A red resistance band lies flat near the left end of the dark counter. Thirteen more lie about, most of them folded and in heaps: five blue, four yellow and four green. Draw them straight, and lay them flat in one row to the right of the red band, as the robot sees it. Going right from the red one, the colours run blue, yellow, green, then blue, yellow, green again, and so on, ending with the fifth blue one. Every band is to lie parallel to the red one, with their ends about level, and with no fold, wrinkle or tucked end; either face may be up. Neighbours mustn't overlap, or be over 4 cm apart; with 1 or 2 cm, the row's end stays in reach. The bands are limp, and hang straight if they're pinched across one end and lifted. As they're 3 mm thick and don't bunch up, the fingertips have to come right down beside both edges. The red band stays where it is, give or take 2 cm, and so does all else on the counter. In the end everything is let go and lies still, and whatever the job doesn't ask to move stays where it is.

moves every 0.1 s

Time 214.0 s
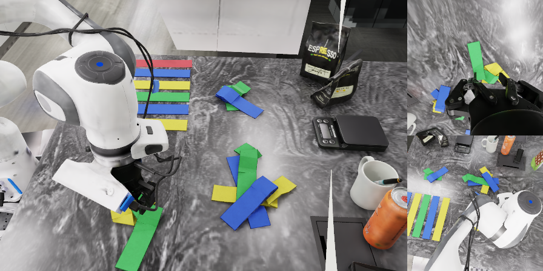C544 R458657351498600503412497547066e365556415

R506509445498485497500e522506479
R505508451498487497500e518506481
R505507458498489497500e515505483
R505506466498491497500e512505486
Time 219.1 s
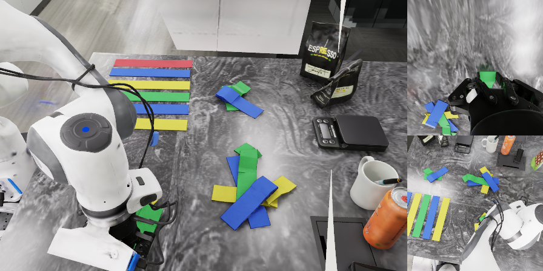C544 R458668332501600499405501530049e373559407

R503432533502513501490
R504430537501519501490
R504430539501521501490
R504431539501522501490
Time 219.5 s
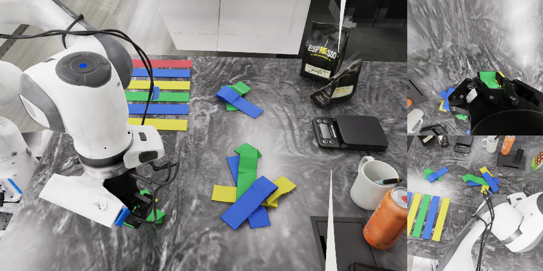C544 R460649342501600499411502546049e366556414

R504431538501522501490
R504432537501523501490
R504432537502523501490
R507434538502523501490
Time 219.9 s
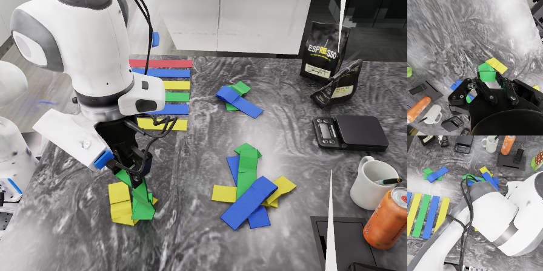C544 R461629353501600498424502565049e360555420

R509436539502523501490
R514442540502523501490
R518446541503523501490
R522452541503523501490
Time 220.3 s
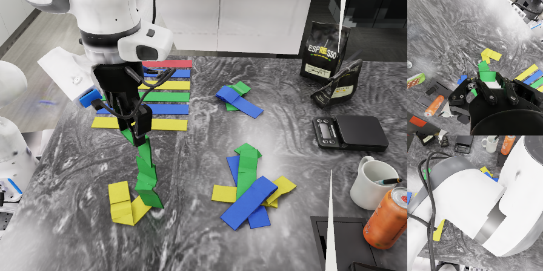C544 R465613365501600498442503581049e359555423

R525457541503523501490
R526464537503523502490
R525470532503523502490
R522477524503523502490
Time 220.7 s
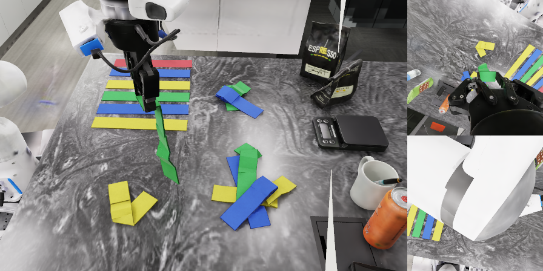C544 R471603376502600497462503592049e361555424

R518482517503523502490
R512488509503516502490
R507491504503509502490
R504494502502504502490
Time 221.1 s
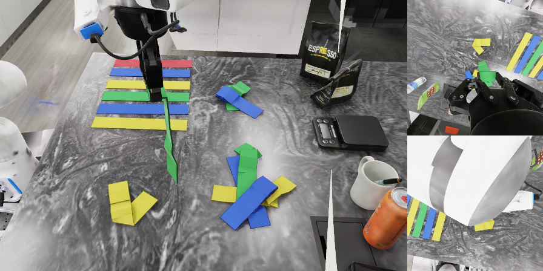C544 R474600379502600498477502597049e363555422

R503495502502502502490
R502495502502501502490
R502495502502501502490
R503495502
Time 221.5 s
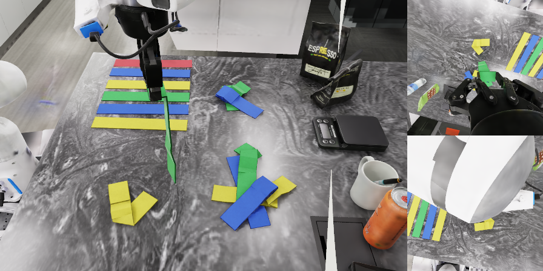C544 R474599379501600499478501598049e365555422

R503497502
R502498501
hold
hold
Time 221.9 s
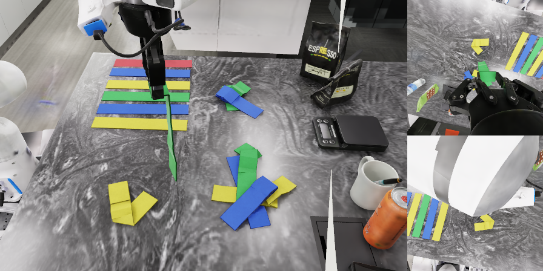C544 R475599379500600500478500598049e366556421

hold
hold
hold
hold
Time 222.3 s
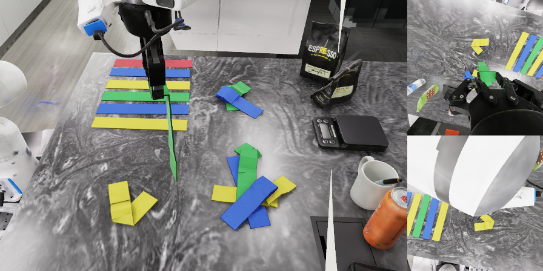C544 R475599379500600500478500598049e366556421

hold
hold
hold
hold
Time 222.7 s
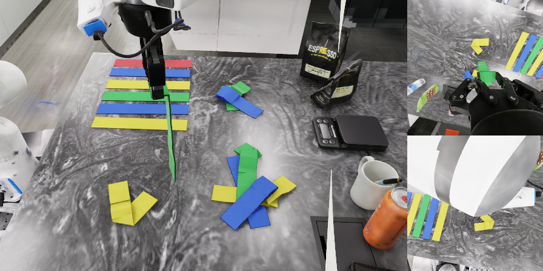C544 R475599379500600500478500598049e366556421

hold
hold
hold
hold
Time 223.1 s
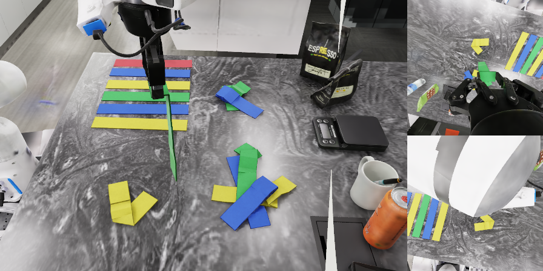C544 R475599379500600500478500598049e366556421

hold
R499502500
R499502500
R499502500
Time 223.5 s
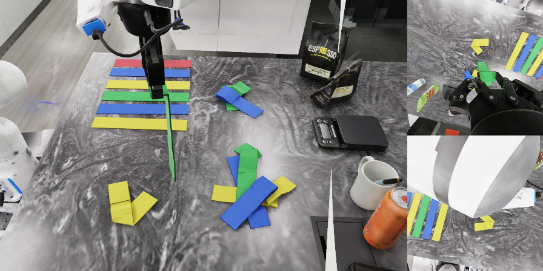C544 R475599379500600500478500598049e366555421

hold
hold
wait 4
R506500503e503500499
R517502515500503500490e510502496
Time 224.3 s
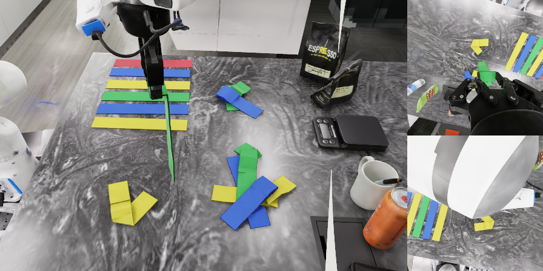C544 R474599380500600500478500598049e366556421

R533505532500506500490e520504494
R550508552500509500490e532507492
R564511569500511500490e544510492
R570514579500513500490e553514493
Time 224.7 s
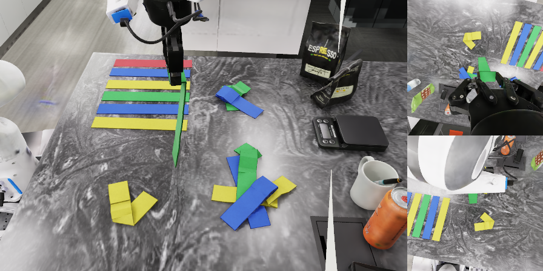C544 R485602396500600501486499599049e371557421

R568515583499514500490e557517497
R561516578498514500490e556519501
R551514566498512500490e551519505
R538509544498510500490e540516504
